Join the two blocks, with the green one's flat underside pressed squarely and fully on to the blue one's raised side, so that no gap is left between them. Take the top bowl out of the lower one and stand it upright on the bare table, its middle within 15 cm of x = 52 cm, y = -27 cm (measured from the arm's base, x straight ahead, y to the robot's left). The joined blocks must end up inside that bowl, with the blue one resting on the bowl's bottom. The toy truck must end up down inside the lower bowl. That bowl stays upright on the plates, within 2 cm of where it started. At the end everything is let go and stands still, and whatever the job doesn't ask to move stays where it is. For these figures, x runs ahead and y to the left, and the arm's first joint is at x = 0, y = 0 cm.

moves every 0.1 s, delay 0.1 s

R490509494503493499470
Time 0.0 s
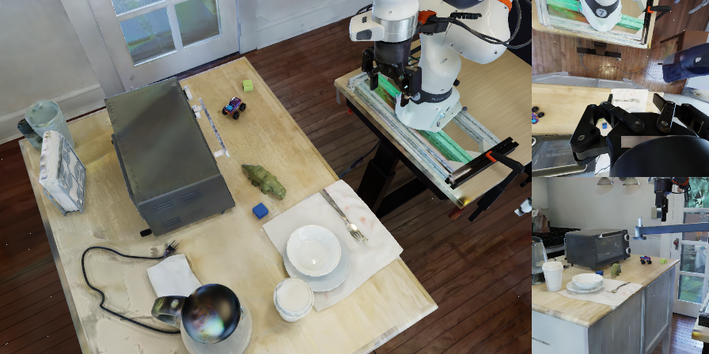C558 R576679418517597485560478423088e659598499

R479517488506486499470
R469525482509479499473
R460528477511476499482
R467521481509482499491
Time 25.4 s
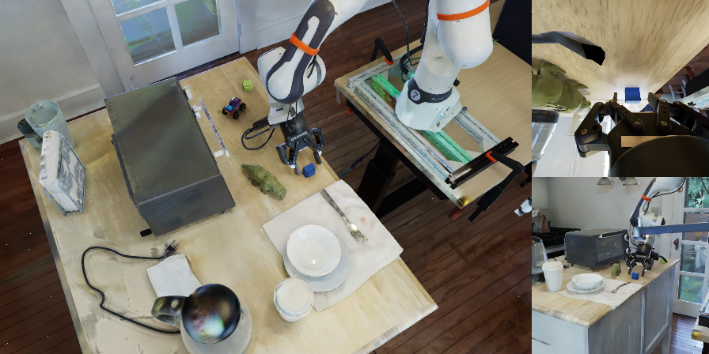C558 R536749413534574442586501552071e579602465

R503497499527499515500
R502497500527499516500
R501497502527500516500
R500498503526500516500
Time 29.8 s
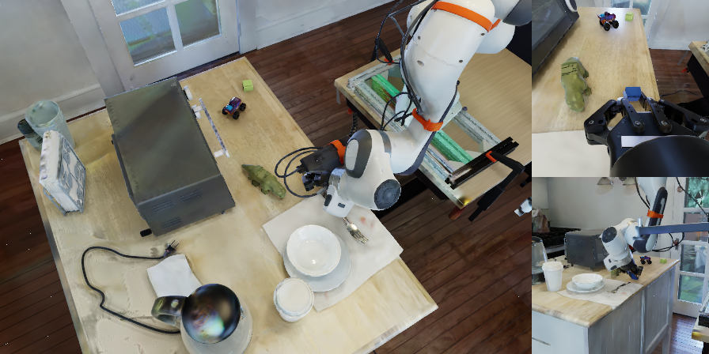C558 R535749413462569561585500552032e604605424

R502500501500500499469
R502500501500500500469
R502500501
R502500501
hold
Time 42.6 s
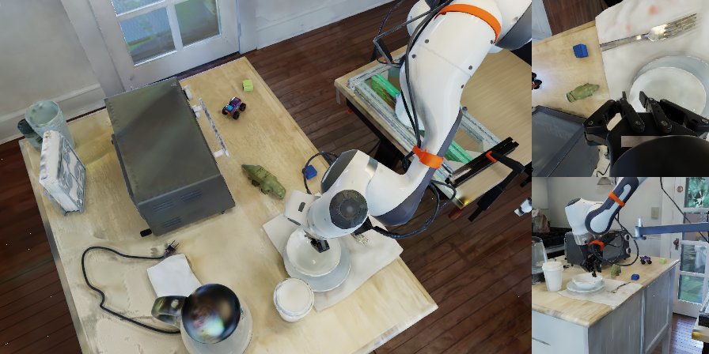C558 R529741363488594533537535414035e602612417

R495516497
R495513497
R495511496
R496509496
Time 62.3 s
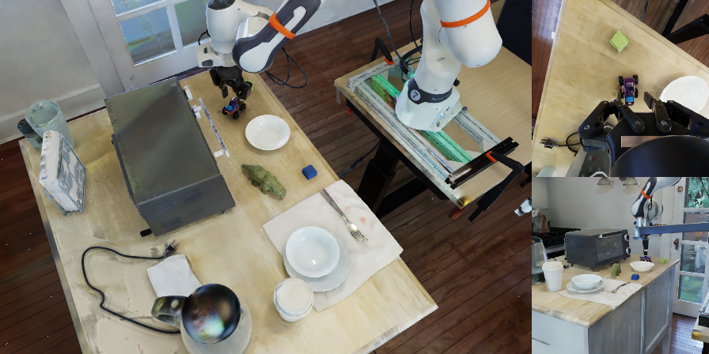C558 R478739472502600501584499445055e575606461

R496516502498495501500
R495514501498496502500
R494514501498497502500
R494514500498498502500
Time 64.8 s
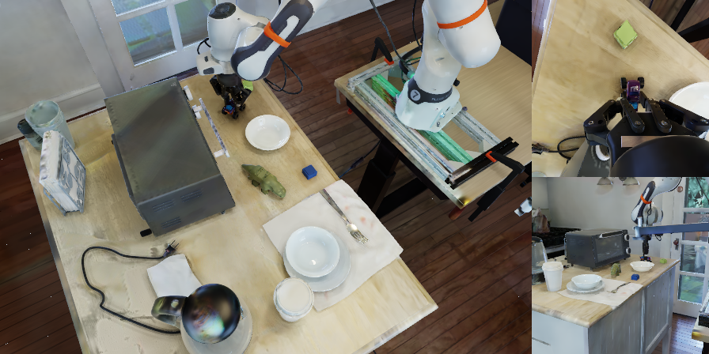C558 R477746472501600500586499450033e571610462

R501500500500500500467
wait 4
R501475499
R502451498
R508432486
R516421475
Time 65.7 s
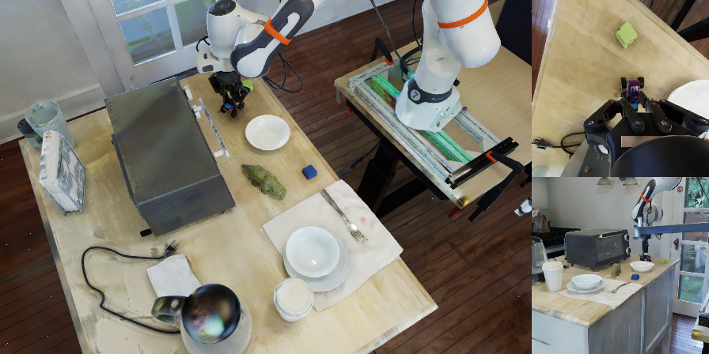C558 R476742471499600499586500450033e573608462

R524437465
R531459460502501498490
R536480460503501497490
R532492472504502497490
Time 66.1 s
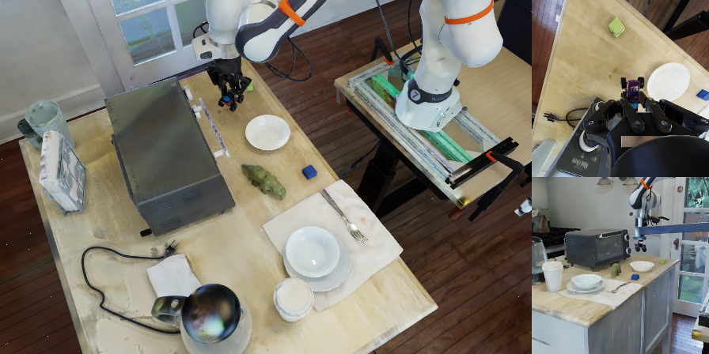C558 R477725461498600497587500451033e582601462

R530495473504502497490
R527494472503502498490
R527493467503502499490
R523492472503501499490
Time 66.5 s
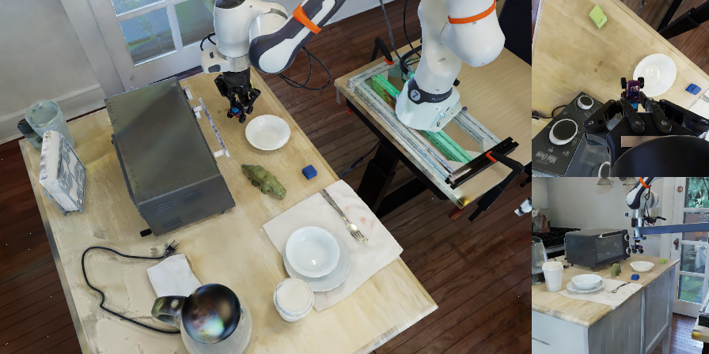C558 R485725449500600497587499451033e586598459

R524492470503501500490
R524492469503501500490
R525493465503502501490
R521493472503502501490
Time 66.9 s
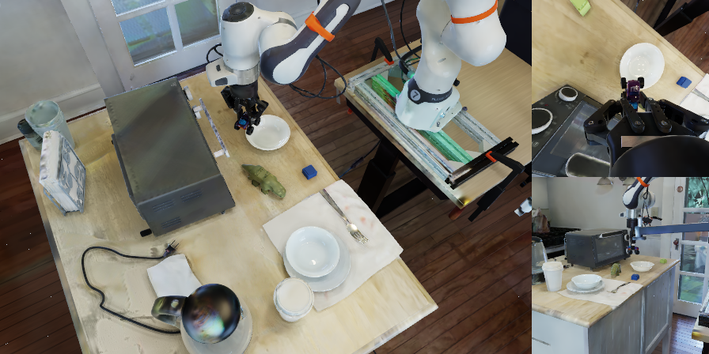C558 R490724438501600497587498451033e589597457

R521493471503502501490
R521493470503501501490
R522493466503501502490
R519493473503501502490
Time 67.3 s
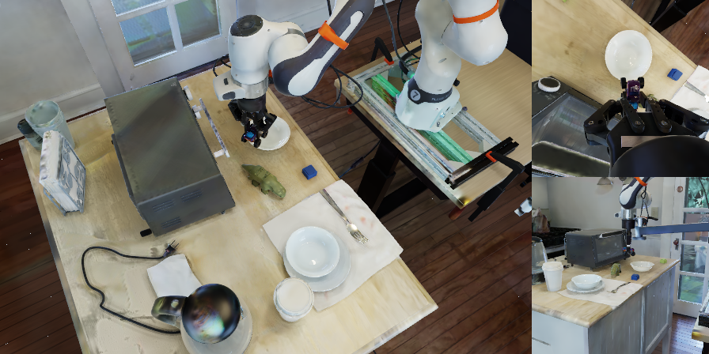C558 R496724426502600498587497451033e592596455

R520493472503502502490
R521494471503502501490
R522494466503502501490
R518494473503501502490
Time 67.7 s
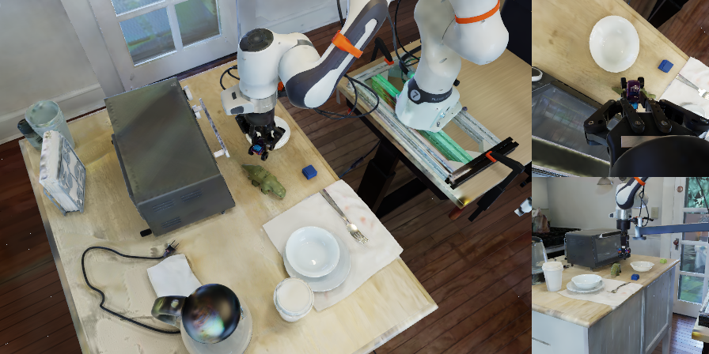C558 R501724415502600498587497451033e593596453

R519494472503501502490
R519493471503502502490
R520493467503502502490
R516493473503501502490
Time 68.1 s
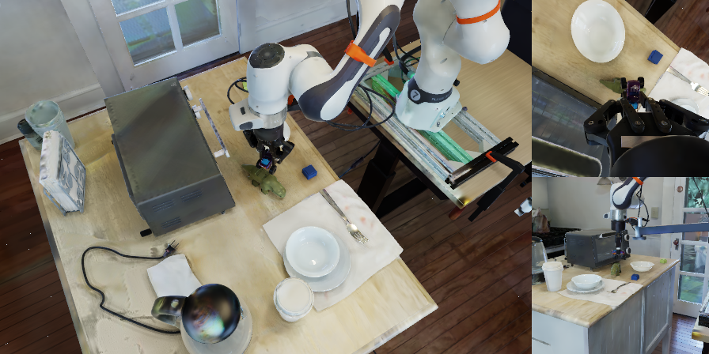C558 R506724404502600498587497451033e595596451

R516493471502501502490
R515493469502502502490
R516493465503502502490
R512494471503502502490
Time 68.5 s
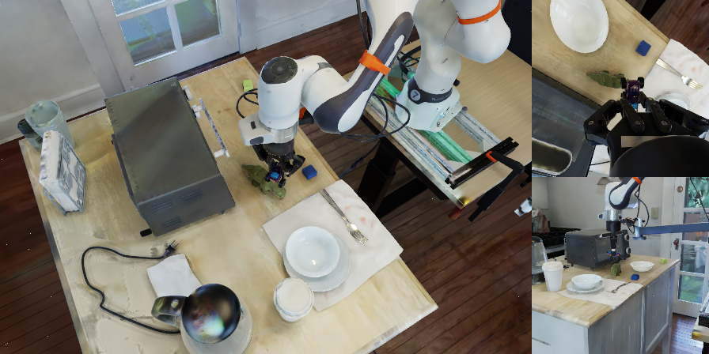C558 R512724393502600497587497451033e596596449

R512495469503501502490
R512497467503501502490
R513498463504502501490
R510499470504502501490
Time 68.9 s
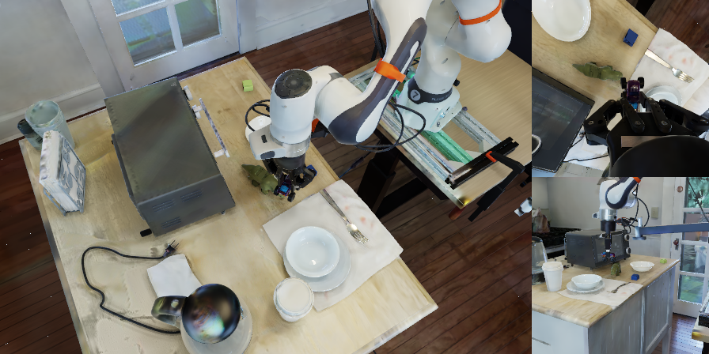C558 R518723382501600496587497451034e598596446

R510499468504502501490
R511499467505501501490
R512499463505501501490
R510499470505501501490
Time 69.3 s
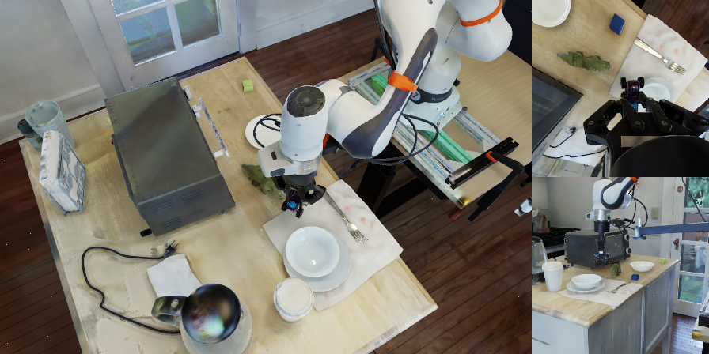C558 R523723371501600496587497451034e598597442

R511499469505502500490
R512499469505502500490
R513499464505502500490
R511499471505502501490
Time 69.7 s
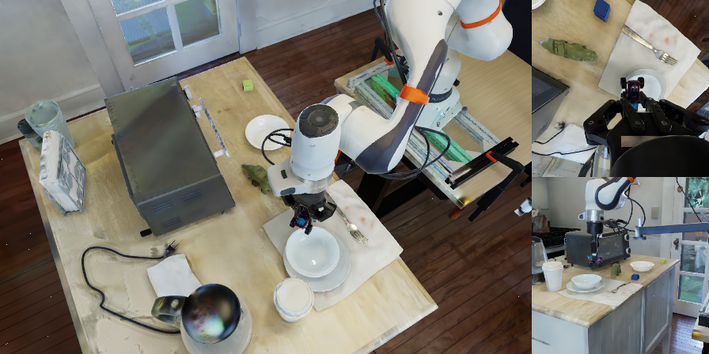C558 R527723361501600496587497451034e598599439

R510510473505502501490
R508520475506501501490
R506524477506501501490
R502529484505501501490
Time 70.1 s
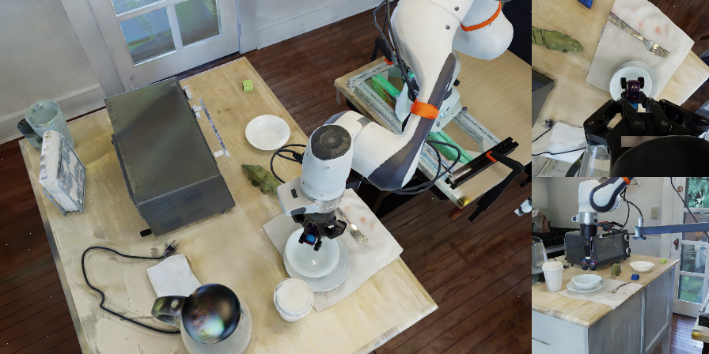C558 R533726350502600496587497451034e597602433

R498529490504502502490
R494526495503502503490
R493519498503502503490
R493514498503501503490
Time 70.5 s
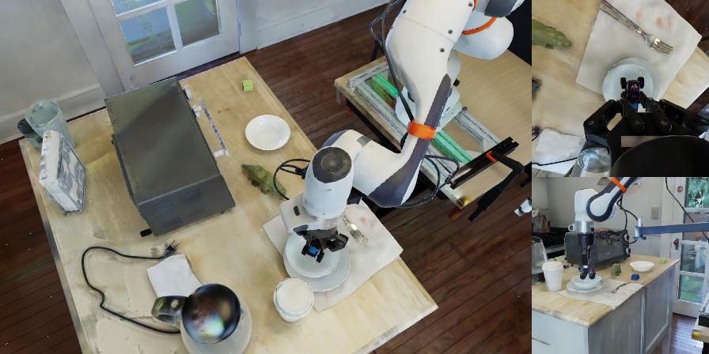C558 R534735347503600498587497451034e595606428

R494511498503501503490
R494510498502501503490
R494510499502501503490
R495510499502501503490
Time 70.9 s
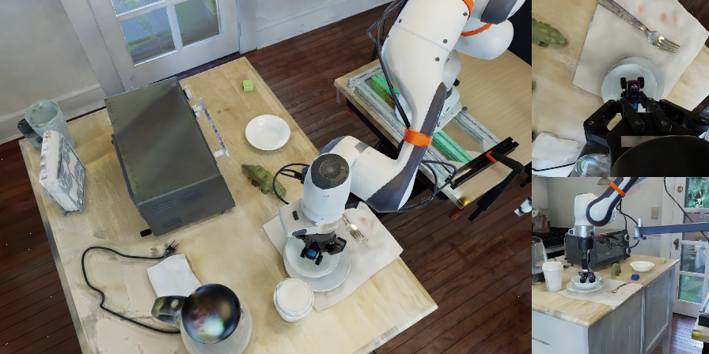C558 R534739347503600498587497451034e594608427

R495509499502501503490
R495509499503501502490
R495506499503501502490
R495503499502501502490
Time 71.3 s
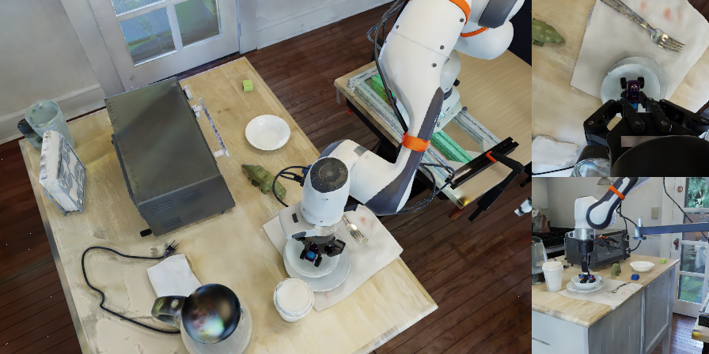C558 R534742347503600498587497450034e593610425

R495501499502501503490
R495500499502501503490
R496499499502501503490
R496500500502501502490
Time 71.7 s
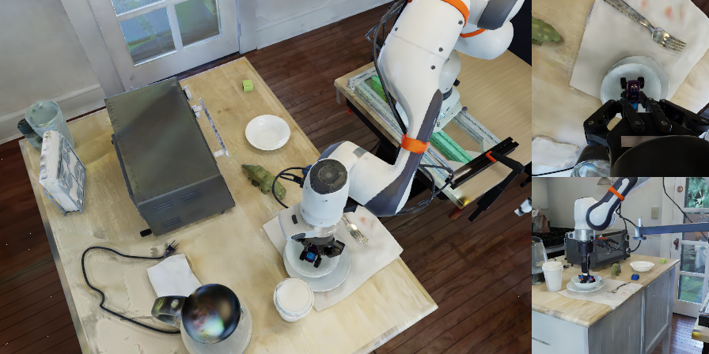C558 R534742347502600498587497450034e593610425

R497500499502501502490
R497500500
hold
hold
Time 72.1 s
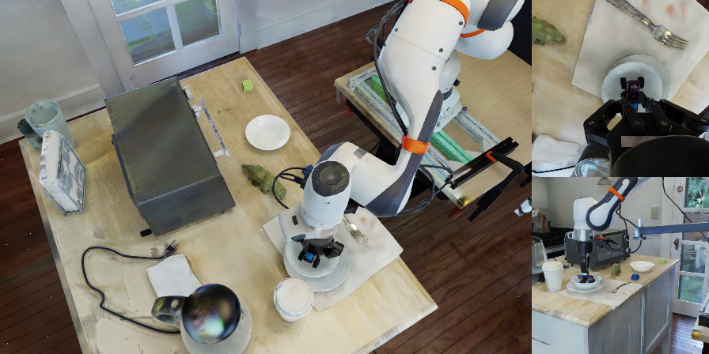C558 R533742347500600499586499450034e593610425

hold
hold
hold
hold
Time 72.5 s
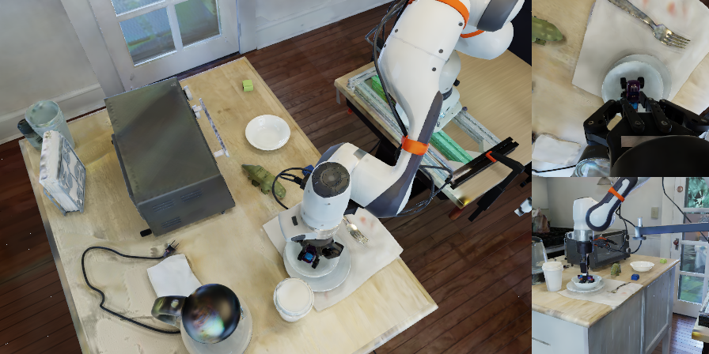C558 R532743347500600499586500449034e593611425

hold
hold
hold
hold
hold
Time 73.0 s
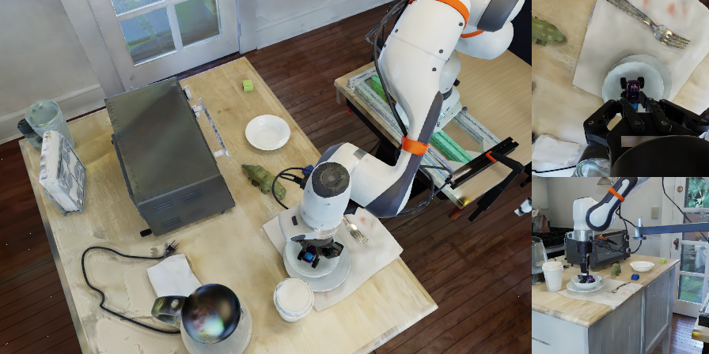C558 R532743347500600500586500450034e593611424

hold
hold
R501499500500500500523
R501499500500500500523
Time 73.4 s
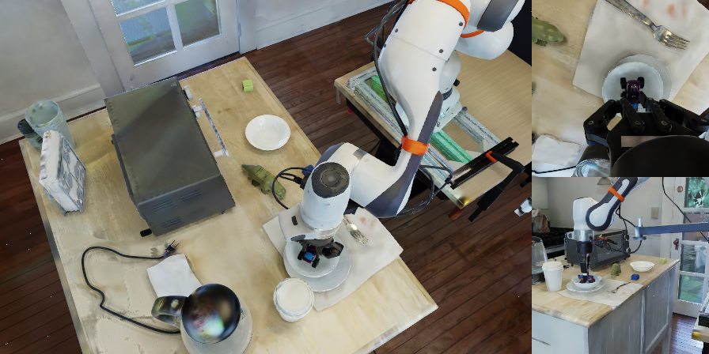C558 R532743347500600500586500449034e593611424

R501499500500500500523
R501499500500500500516
R501499501500500500507
R500499501
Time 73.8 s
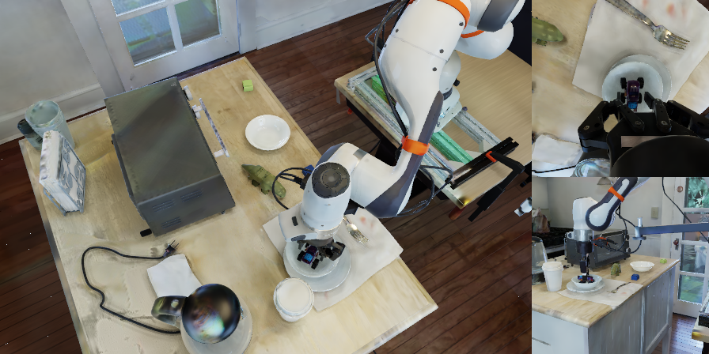C558 R533742347500600500586500450057e593610425

R497480511500502500500
R495461520500503500500
R492463534500505500500
R492471544499506500500
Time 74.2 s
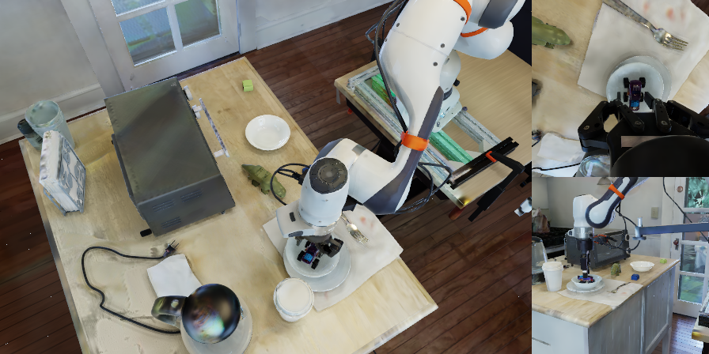C558 R530738349500600501586501448056e593609426

R493486552499507499500
R498496543499506499500
R498500542498505499500
R497501541498505499500
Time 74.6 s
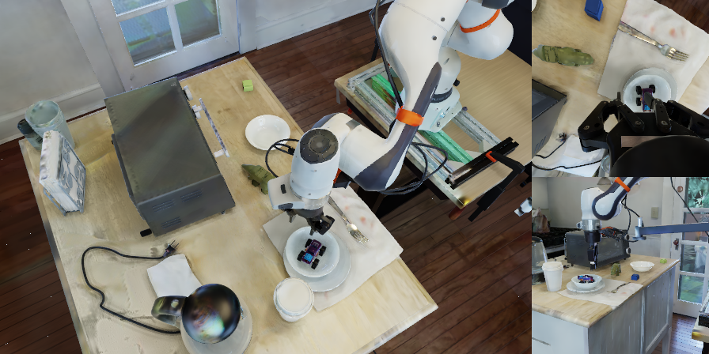C558 R526733362500600503582501442056e595603433

R494500544497506500500
R494499535496505501500
R493499536495504501500
R494499538495504501500
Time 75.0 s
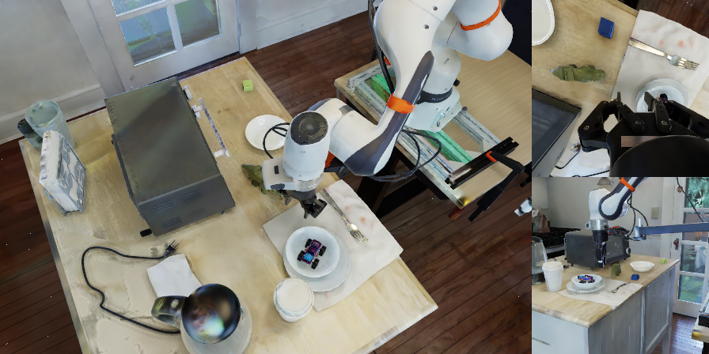C558 R524733374501600504578502437056e596601437

R492499543496505501500
R495499534496504501500
R494499535495505501500
R494499536495505501500
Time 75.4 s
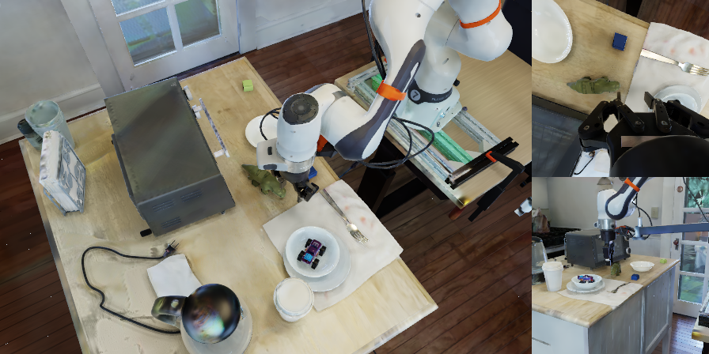C558 R520733386501600504574502433056e596598442

R492499541495506501500
R494499533495504501500
R493498534495504501500
R493499535495505501500
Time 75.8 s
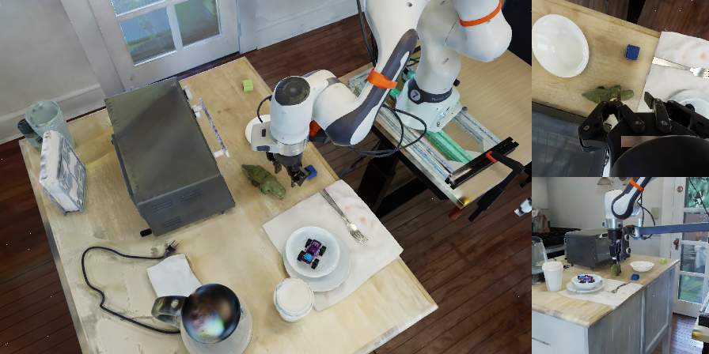C558 R517733396501600504570502429056e596597445

R491499540495506501500
R493499532495504501500
R493499534495505502500
R492499535495505502500
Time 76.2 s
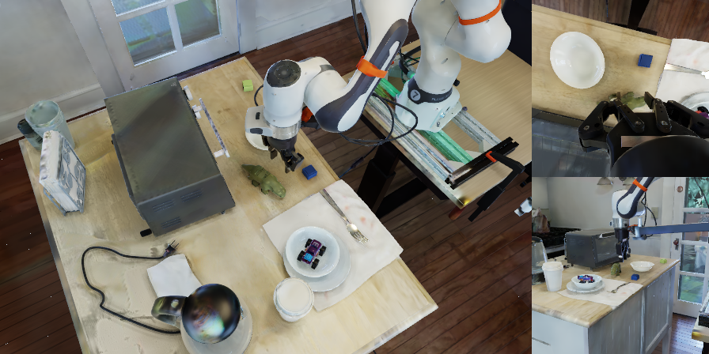C558 R514733409502600504565502424056e596596449

R491500539495506502500
R493499532496504502500
R492499533496504502500
R491499534496505502500
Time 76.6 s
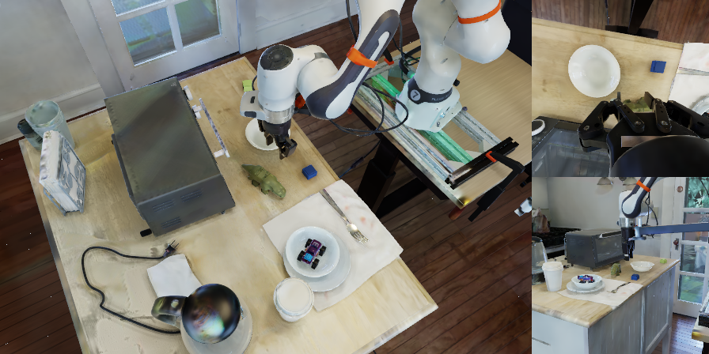C558 R511733421502600504561502421056e595595453

R490500539496506502500
R492500532495505503500
R491500533495505503500
R491500535496505503500
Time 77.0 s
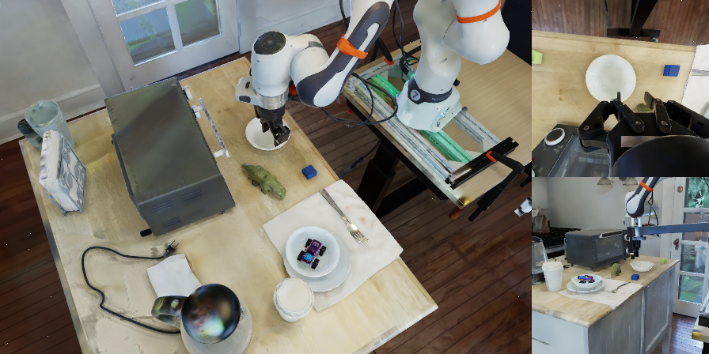C558 R508734432503600504556502417056e595595455

R489499539496505503500
R491499531496504503500
R490500533496504503500
R489500534496505503500
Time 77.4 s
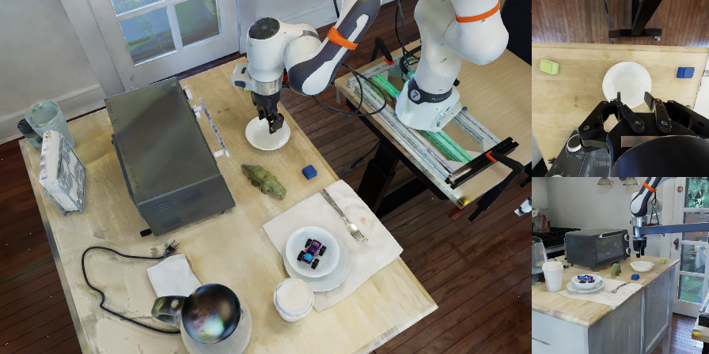C558 R505733444503600503551502414056e594594458

R487501539496506503500
R489501532496505503500
R487501533497505503500
R485502535497505503500
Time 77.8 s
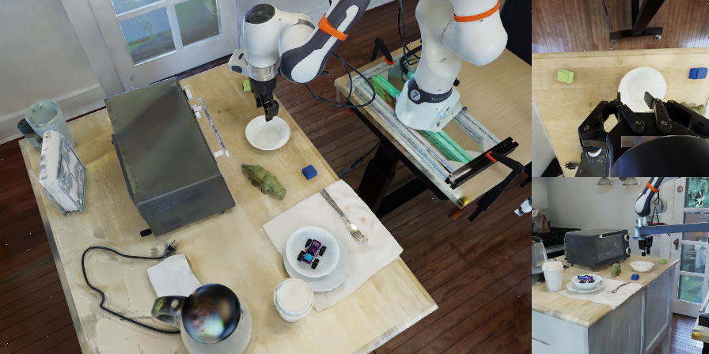C558 R502733455503600502545501411056e593594461

R482502539497505503500
R484503532498504503500
R483504534498505502500
R482505536498505502500
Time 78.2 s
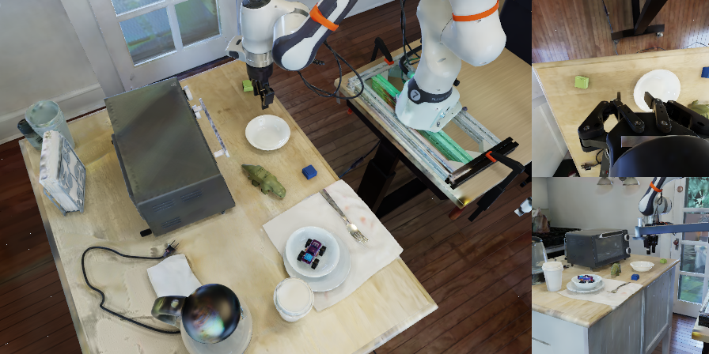C558 R500732465502600501541501409056e592595463

R480506541498506502500
R483506534498504501500
R483506535499505501500
R483506536499505501500
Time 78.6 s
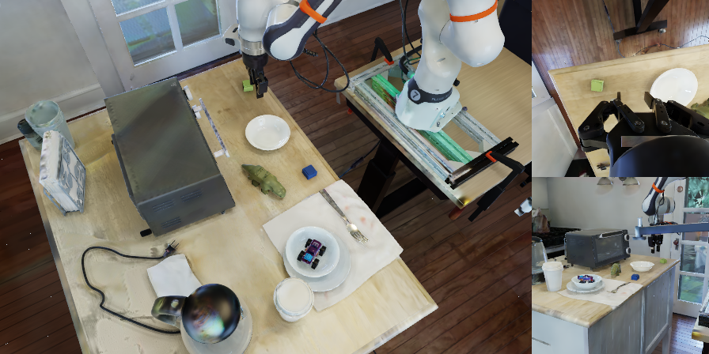C558 R496733478501600501534501406056e589596465

R483506539498505501500
R485506533498504500500
R486510530498505500500
R487513524498505500500
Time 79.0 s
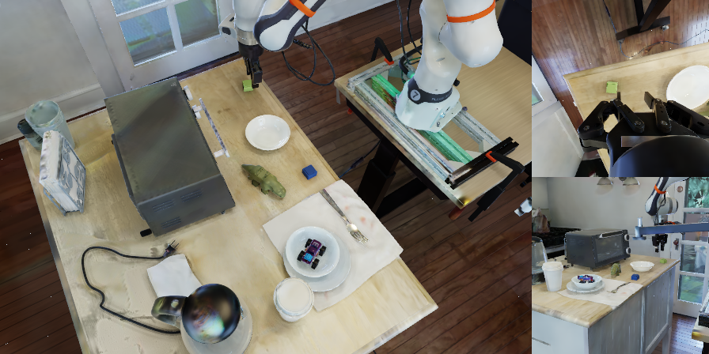C558 R493733489501600502529501404056e585598466

R488515519498505500500
R490515517498504500500
R491514514498503501500
R491512512498503501500
